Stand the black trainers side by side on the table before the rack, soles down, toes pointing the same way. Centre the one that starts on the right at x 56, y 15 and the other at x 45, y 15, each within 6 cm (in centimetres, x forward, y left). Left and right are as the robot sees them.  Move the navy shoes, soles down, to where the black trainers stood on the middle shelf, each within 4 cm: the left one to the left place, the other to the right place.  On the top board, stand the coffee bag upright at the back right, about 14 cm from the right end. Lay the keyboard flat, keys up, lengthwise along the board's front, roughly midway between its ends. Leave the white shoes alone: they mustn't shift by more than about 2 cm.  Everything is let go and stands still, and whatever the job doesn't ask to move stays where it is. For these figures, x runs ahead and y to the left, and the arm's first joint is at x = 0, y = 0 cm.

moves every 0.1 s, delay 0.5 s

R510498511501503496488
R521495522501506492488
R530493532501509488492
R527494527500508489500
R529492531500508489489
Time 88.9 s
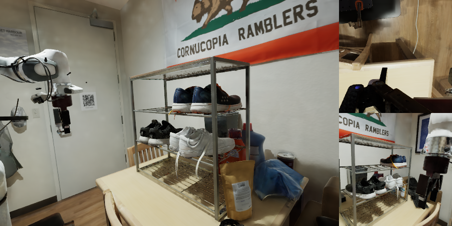C507 R377537434494599510441488580086e333474318

R531491533500509488489
R536489538501511487490
R528491531500509490500
R529491532501509490491
R531490534501509489491
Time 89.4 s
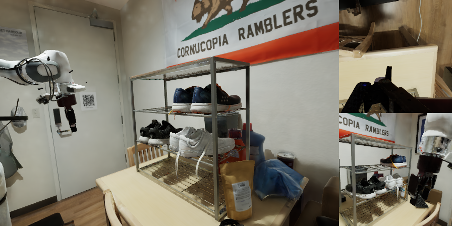C507 R384536441505599513445492583074e333472322

R536489538502511487493
R528491531501509490500
R529492532501509490492
R532492534502509489492
R537491538503510487492
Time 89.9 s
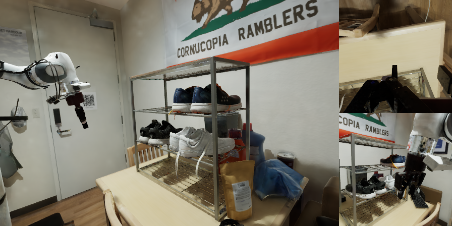C507 R393535451518597514452497587057e333469331

R529492531502508490500
R531494531503509490500
R533493533503509489500
R538493536504510487500
R531495531503508490500
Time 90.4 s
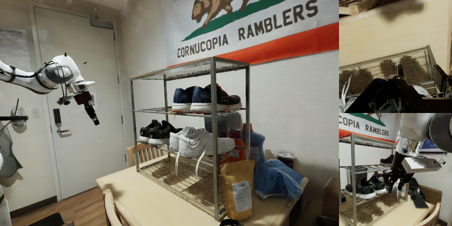C507 R405533462536592514462501592046e335466342

R532495532504508491500
R534494533505508491500
R535492533506508491500
R532493531505507492500
R530494525505506493500
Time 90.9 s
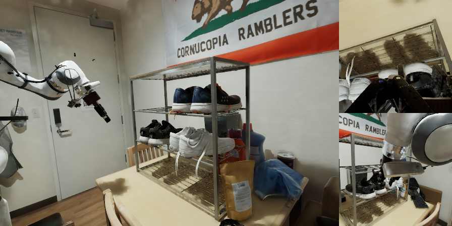C507 R416532472550586512471503596045e339464352

R526495520504505493500
R523495516503504493500
R519496512502503494500
R516495511502503495500
R514495509502503496500
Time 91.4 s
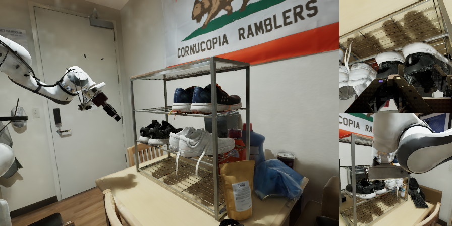C507 R426532480560579511479502598045e345463361

R514495509502503496500
R513495508502502496500
R513495507502502496500
R510495506502502497500
R508495505502502498500
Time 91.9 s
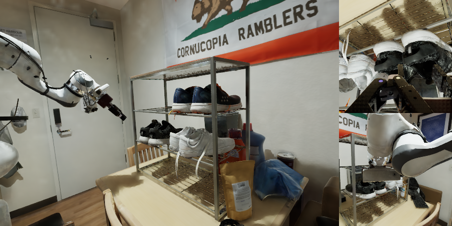C507 R433532483566574510483501599045e350462365

R505495505
R504494504
R504494504
R504494504
R504496503
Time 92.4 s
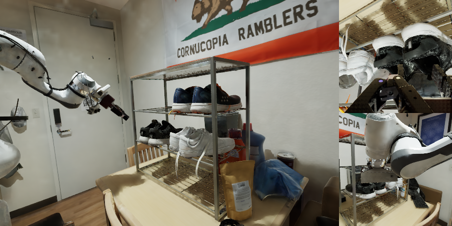C507 R436532485569572510485501599045e352462367

R502498501
R501499500
hold
hold
R499500498
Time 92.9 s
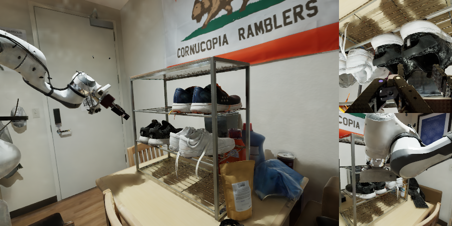C507 R437531486570571511486499599045e353462367

hold
hold
hold
hold
R512508502
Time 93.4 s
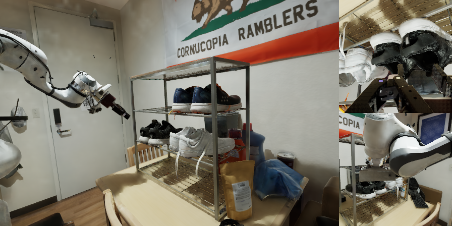C507 R437531486570571511486499599045e354462368

R524517505
R532524508501501500500
R536531511
R537534513503500504500
R529530514503500505500
R527530514503499504500
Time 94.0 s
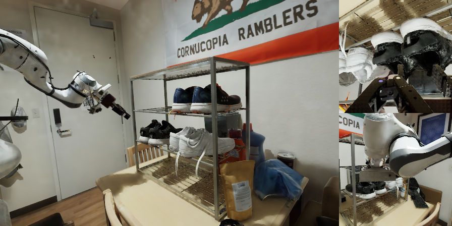C507 R439531486571570510486500599045e356462368

R524527513501499502500
R520526512500499500500
R511521510
R507519509
R505517507
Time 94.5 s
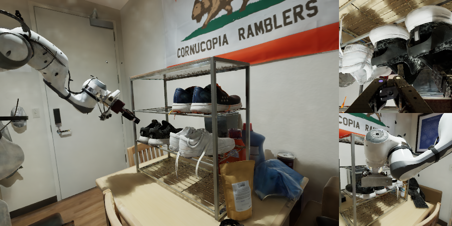C507 R454539487574567509489499599045e376463369

R506515506499499500500
R505515505
R503514505499498499500
R500513505
R500511505
